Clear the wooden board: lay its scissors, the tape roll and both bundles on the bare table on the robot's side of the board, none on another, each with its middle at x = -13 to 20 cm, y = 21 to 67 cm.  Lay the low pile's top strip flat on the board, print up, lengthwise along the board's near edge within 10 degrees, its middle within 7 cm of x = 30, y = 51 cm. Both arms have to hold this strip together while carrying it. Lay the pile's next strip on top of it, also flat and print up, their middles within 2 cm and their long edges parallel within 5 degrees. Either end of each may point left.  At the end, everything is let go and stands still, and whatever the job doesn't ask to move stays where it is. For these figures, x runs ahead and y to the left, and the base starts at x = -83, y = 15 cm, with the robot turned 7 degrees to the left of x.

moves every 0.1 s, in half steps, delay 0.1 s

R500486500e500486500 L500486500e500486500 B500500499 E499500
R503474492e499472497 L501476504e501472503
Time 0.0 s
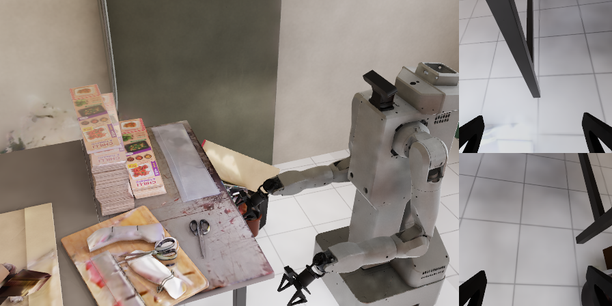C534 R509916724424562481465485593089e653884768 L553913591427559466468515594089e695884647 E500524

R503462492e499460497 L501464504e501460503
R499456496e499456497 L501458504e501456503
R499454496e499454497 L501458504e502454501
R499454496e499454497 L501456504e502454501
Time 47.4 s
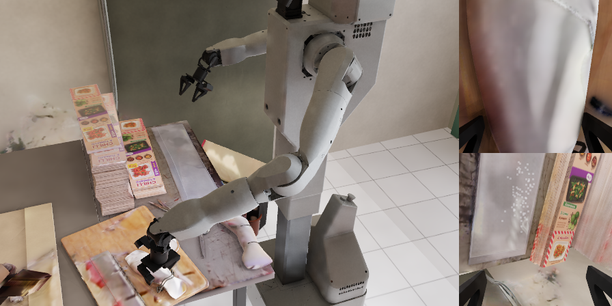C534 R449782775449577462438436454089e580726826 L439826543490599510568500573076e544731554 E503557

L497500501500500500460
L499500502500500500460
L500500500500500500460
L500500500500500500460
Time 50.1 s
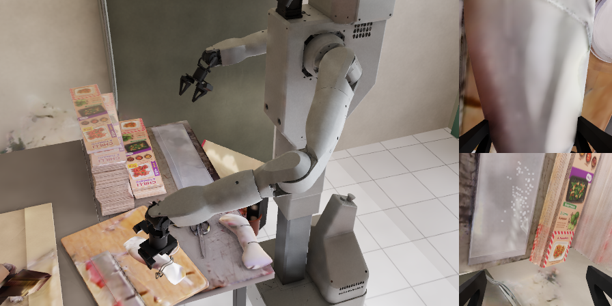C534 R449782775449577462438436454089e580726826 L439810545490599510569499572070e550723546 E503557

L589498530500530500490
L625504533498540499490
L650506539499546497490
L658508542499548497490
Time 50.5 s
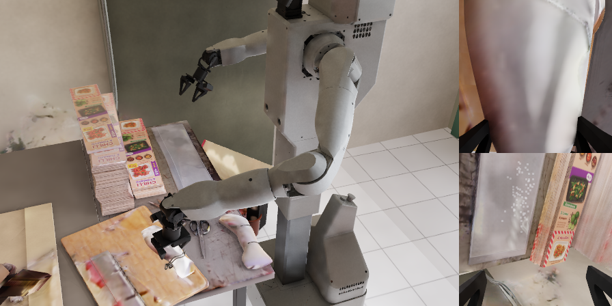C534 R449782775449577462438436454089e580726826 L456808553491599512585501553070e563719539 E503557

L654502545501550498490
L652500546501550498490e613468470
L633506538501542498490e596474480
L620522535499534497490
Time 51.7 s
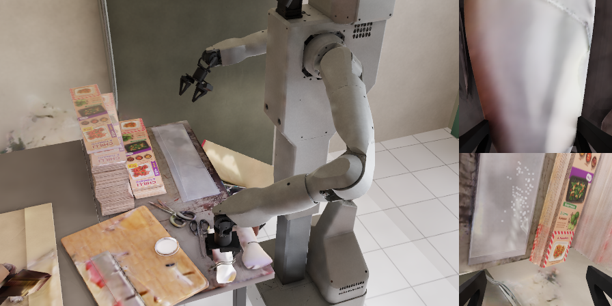C534 R449782775449577462438436454089e580726826 L492827564498599513599500514070e585719535 E503557

L507510505
L505506504
L503504503500502500514
L503504503500502500514
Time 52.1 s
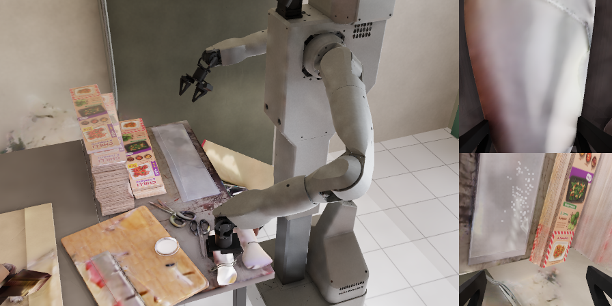C534 R449782775449577462438436454089e580726826 L493828564499599513599499513071e585719535 E503557

L503502503502502501513
L505502504
L506502500
hold
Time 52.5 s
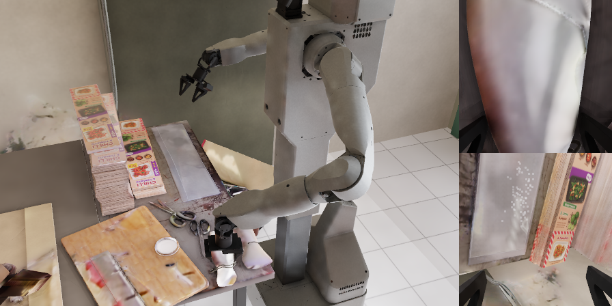C534 R449782775449577462438436454089e580726826 L493829564499599514599500512082e585720535 E503557

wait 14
L498484499
L499472497
L499440493
L497414486
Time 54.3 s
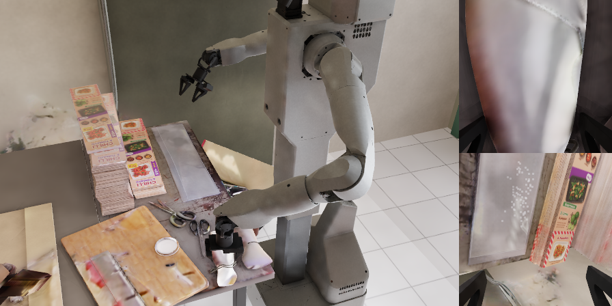C534 R449782775449577462438436454089e580726826 L495826565500599514599499511082e586718534 E503557

L468410489495496502494
L444422499493494501494
L411450533493496501483
L384466557491498501487
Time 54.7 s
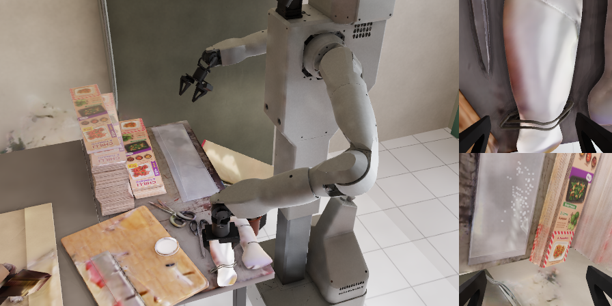C534 R449782775449577462438436454089e580726826 L488812564500599510599498516071e582716534 E503557

L370478566491498501480
L410482546495498502488e426530528
L415482539495498502493e429526532
L453492520494496498500
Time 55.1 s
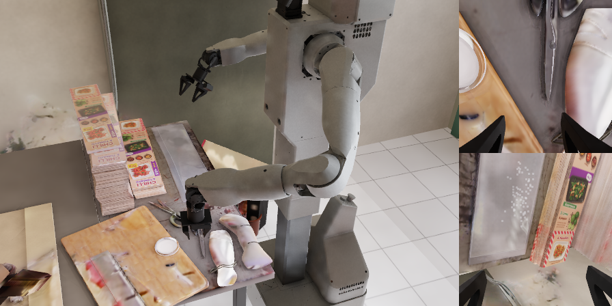C534 R449782775449577462438436454089e580726826 L467808573498600506599501517050e566721539 E503557

L435496528493496497489
L410486548492496499489
L408480543492496503489
L429476538
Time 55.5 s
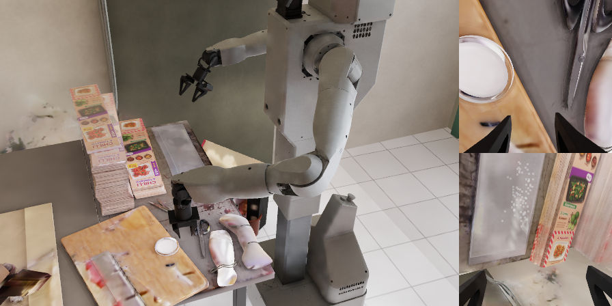C534 R449782775449577462438436454089e580726826 L454810579500600500598500520038e555725544 E503557

L467482517
L489492496
L500494494
L501494496
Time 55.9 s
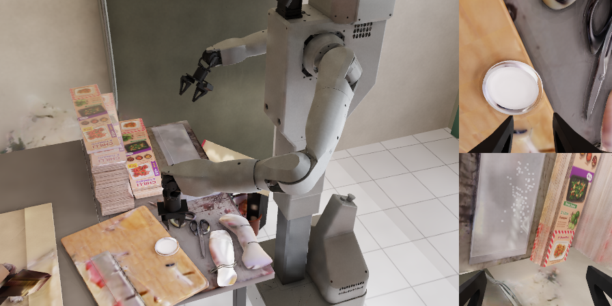C534 R449782775449577462438436454089e581726826 L449808582499600500598501519035e549725547 E503557

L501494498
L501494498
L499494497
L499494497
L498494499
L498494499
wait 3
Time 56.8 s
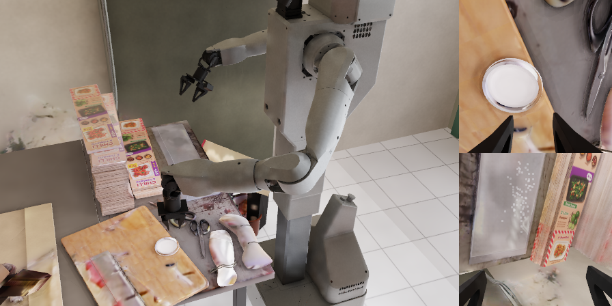C534 R449782775449577462438436454089e581726826 L450807581499600500598501520035e549725547 E503557

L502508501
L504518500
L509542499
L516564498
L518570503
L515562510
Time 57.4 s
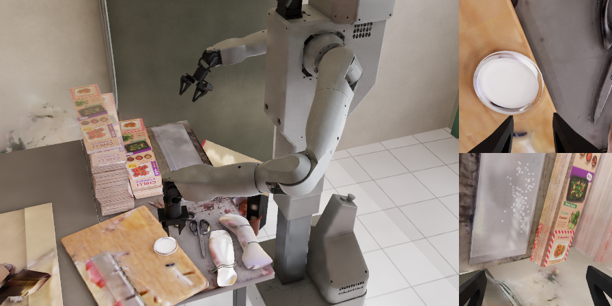C534 R449782775449577462438436454089e581726826 L451816579499600499598501521035e550728548 E503557

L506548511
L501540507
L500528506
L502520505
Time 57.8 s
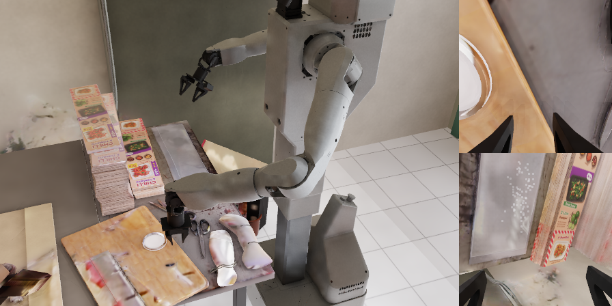C534 R449782775449577462438436454089e581726826 L452824579500600499598501521035e549731551 E503557

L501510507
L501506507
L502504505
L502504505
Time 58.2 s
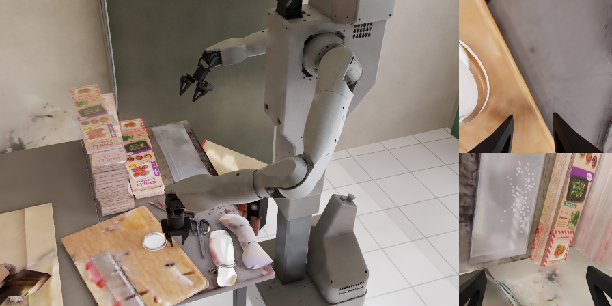C534 R449782775449577462438436454089e581726826 L452826579499600499598501521035e549732551 E503557

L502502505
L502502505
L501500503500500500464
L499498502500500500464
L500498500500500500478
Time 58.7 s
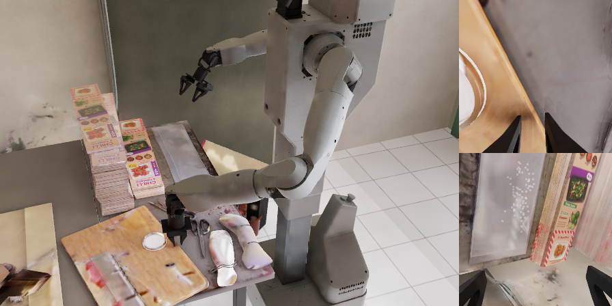C534 R449782775449577462438436454089e581726826 L452826580500600499598500520001e549732551 E503557

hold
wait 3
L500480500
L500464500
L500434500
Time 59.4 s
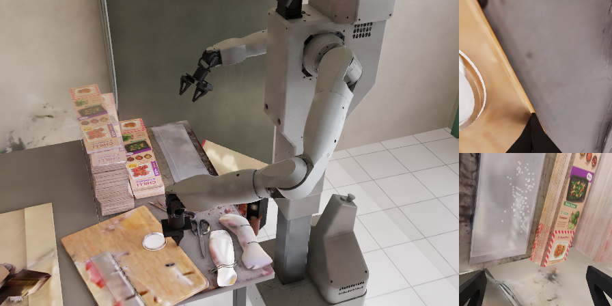C534 R449782775449577462438436454089e581726826 L453825582501600500598499519000e549731551 E503557

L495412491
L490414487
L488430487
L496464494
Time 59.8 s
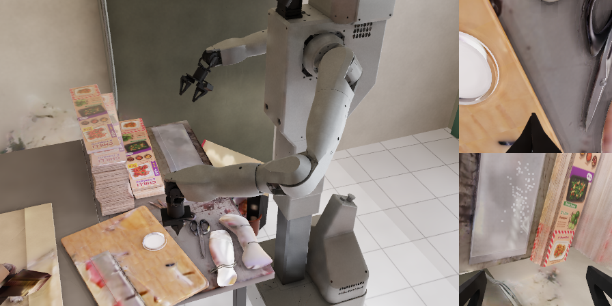C534 R449782775449577462438436454089e581726826 L451811581499600500598501520000e550727548 E503557

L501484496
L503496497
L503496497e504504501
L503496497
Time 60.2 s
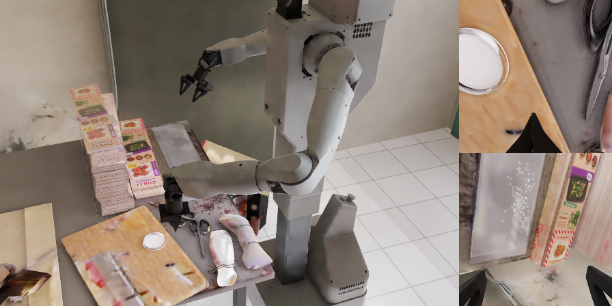C534 R449782775449577462438436454089e581726826 L451810581499600500598501520000e550726547 E503557

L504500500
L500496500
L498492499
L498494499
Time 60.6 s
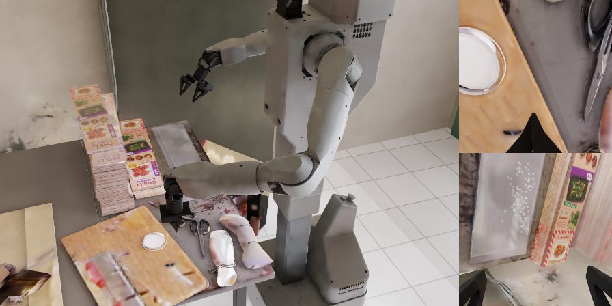C534 R449782775449577462438436454089e581726826 L452810581500600500598500520000e549727548 E503557

L500496500
L501496498
hold
L456488523500500500536
L415480546500500500536
L419480547499502502528
L451476541501504503508
L487488516
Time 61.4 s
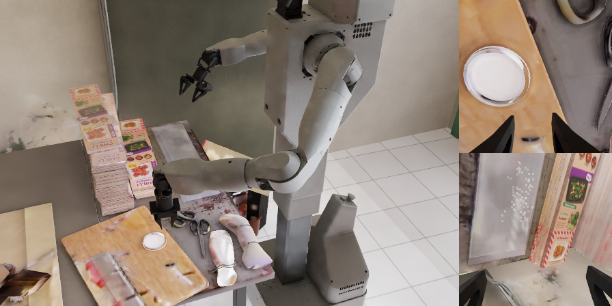C534 R449782775449577462438436454089e580726826 L440807588500600500598500519034e542727553 E503557

L500498489
L504500491
L501498496
hold
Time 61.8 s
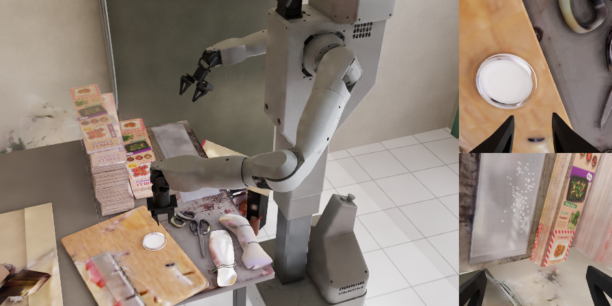C534 R449782775449577462438436454089e581726826 L440807587500600500598500520034e540727553 E503557

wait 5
L499508502
L499518502
L499542502
L501562509
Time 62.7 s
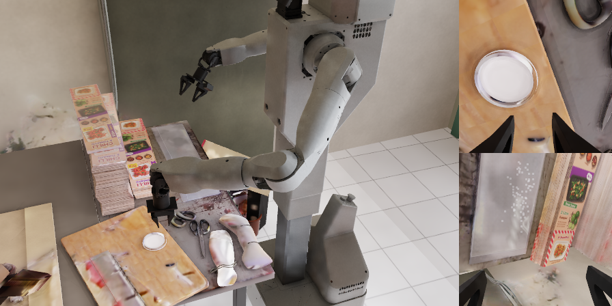C534 R449782775449577462438436454089e581726826 L440810585499600499598501521034e540729554 E503557

L502566512
L504558512
L501542509
L500534506
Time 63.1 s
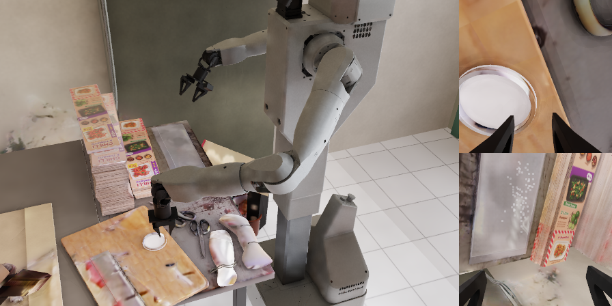C534 R449782775449577462438436454089e581726826 L441822586501600499598499521034e539733558 E503557

L499524504
L499516504
L498506506
L499500504
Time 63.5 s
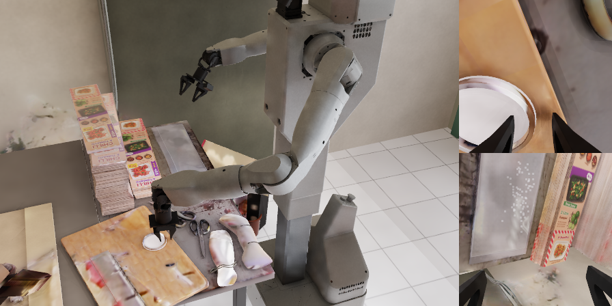C534 R449782775449577462438436454089e581726826 L440826586501600499598499521034e539735560 E503557

L499498504
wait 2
L499500504
L500500504502500501465
L499498502502500501465
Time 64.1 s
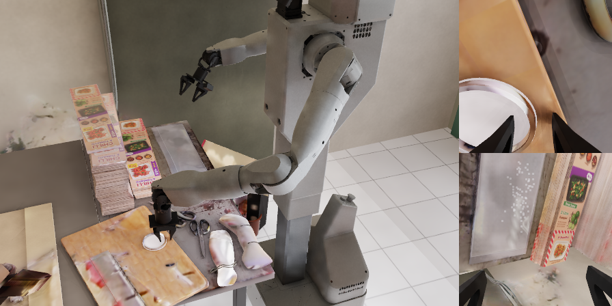C534 R449782775449577462438436454089e581726826 L440826587501600499598499520021e538735560 E503557

L498498499499500502479
L501498498500500500495
L500498500500500500495
L500498500500500500495
L500480500
L500464500
L498434499
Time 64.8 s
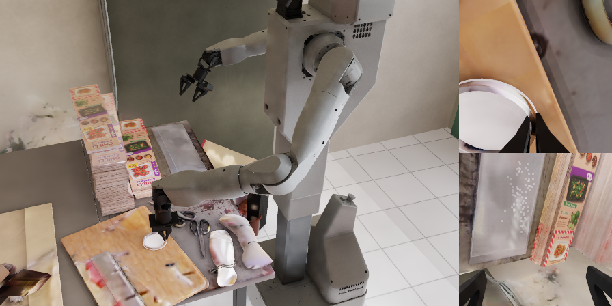C534 R449782775449577462438436454089e581726826 L441825588501600500598499519005e539734559 E503557

L497410492
L490412487
L487428488
L494462493
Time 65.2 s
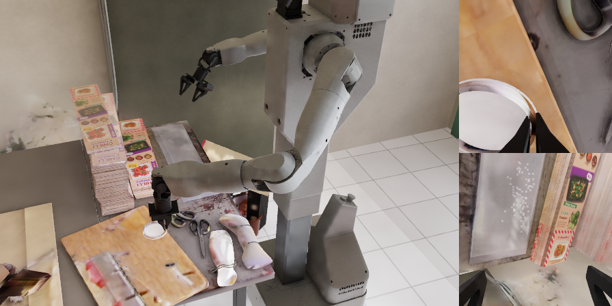C534 R449782775449577462438436454089e581726826 L440811587500600500598500520005e540730555 E503557

L499482497
L503494497
L503494497e506504500
L503494497
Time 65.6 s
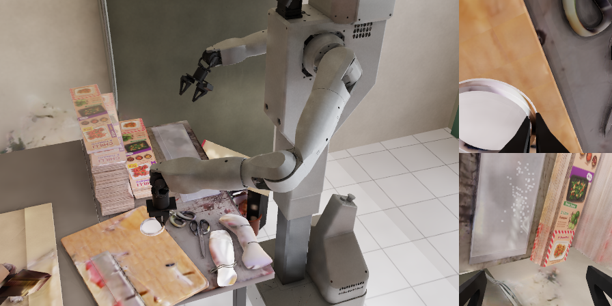C534 R449782775449577462438436454089e581726826 L440809587500600500598500520005e540729555 E503557

hold
hold
L498494499
L498494499
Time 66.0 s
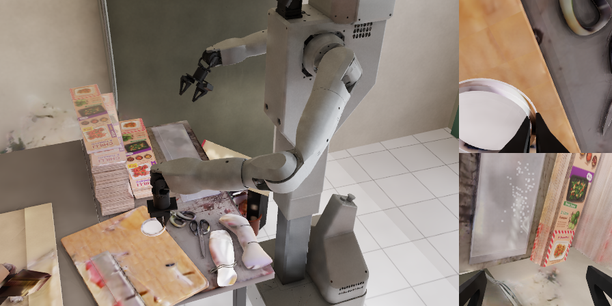C534 R449782775449577462438436454089e581726826 L440810587500600500598500520005e541729554 E503557

L500496500
hold
L516498513500502500495
L530498527500506500495
L564498556500516500495
L589498574500522500495
L607500588501524498495
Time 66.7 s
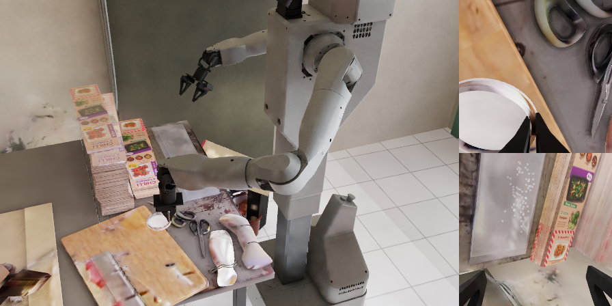C534 R449782775449577462438436454089e581726826 L450808597499600500599501511005e545729552 E503557

L608502586501524498495
L603498586500524500495
L601496588500524500495
L603496588502524501495e533516498
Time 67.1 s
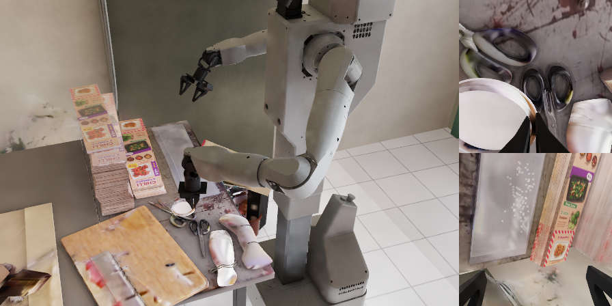C534 R449782775449577462438436454089e581726826 L470809615499600499600500494005e553731549 E503557

L602496590502524501495e532522502
L593516576501520498495
L572528561501516498495
L534548533500508500495
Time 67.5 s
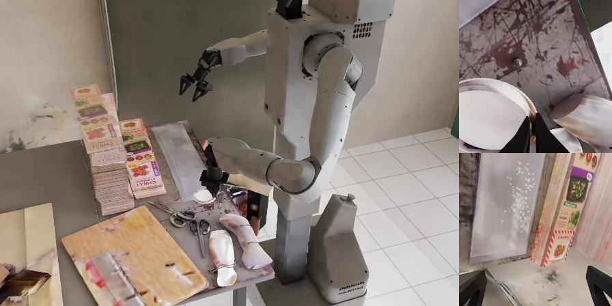C534 R449782775449577462438436454089e581726826 L488812629500600499598500480005e557735549 E503557

L511562515
L501562507
L501554503e513532520
L499542504e512528520
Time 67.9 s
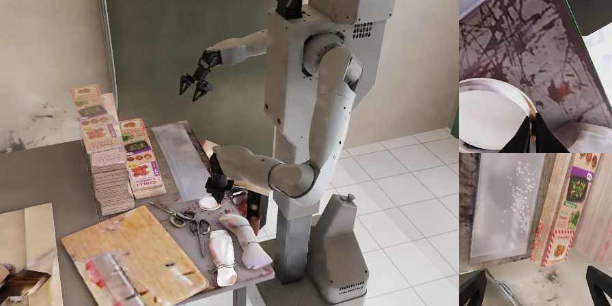C534 R449782775449577462438436454089e581726826 L489823630499600499598500480005e559739552 E503557

L506540507
L502524505
L498512506
L498504506
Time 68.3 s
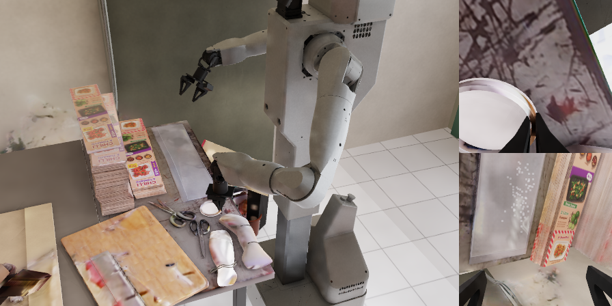C534 R449782775449577462438436454089e581726826 L490829630500600499598500480005e560743554 E503557

L498500506
L499500504502502501515
L499500504502502501515
L499498502501500498513
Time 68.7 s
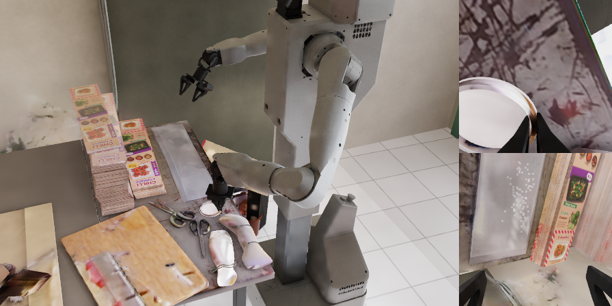C534 R449782775449577462438436454089e581726826 L490829631500600499598500479017e560743555 E503557

hold
L497496501
L498496499
L500496500
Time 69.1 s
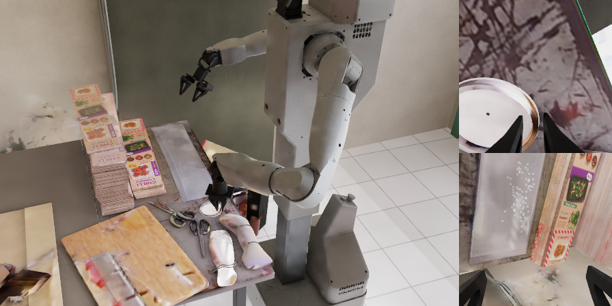C534 R449782775449577462438436454089e581726826 L490829631500600499598500479019e560743555 E503557

L500496500
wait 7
L500484500
L500470500
R499498502e510546470 L496440500
R497500501e511562457 L490412498500498504500
R468502511499506497495e484568459 L463412500500492511500
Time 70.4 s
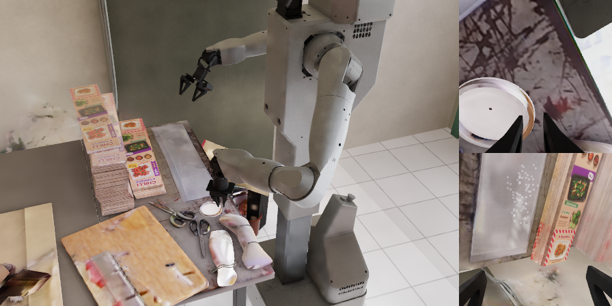C534 R448781775448577462439436454089e579730825 L490821632501600500598499479019e559741554 E503557

R448516518501508492495 L446424506501486513500
R406520536502512490488 L422452516502480516508e478514523
R382520543504514489491e380532497 L406466531503476520508e472534543
R377520548506514490486e375526495 L399482542504474523509
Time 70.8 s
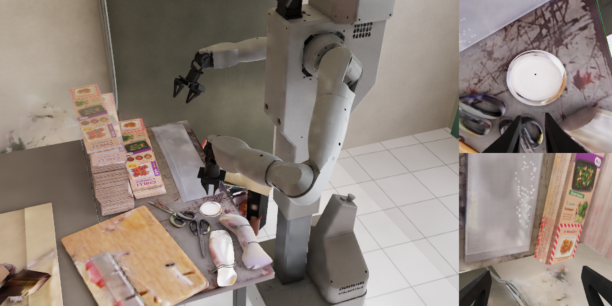C534 R436787781452581467431441458075e570738821 L473807633487599500599513493025e555740555 E503557

R408516532503512493492e408520493 L452498533503486510506
R408524530503512488500e402506497 L449494529503484510500
R425508530503508493500 L462492513501488509500e496526531
R422502529502508494492 L437488518501484513505e490536546
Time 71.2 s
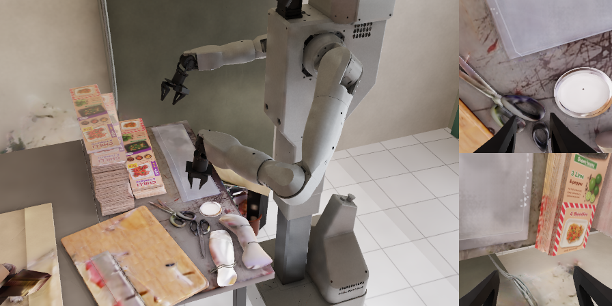C534 R421793786455584471424447463066e553741821 L461806637479598498598521505030e550746562 E503557

R436504526502508494492 L466496521503490508505
R437512518503508493495 L448496533504484510500
R438508525503508493500 L465496523503490508500
R436508526503508493491 L438490520501484513506e489536556
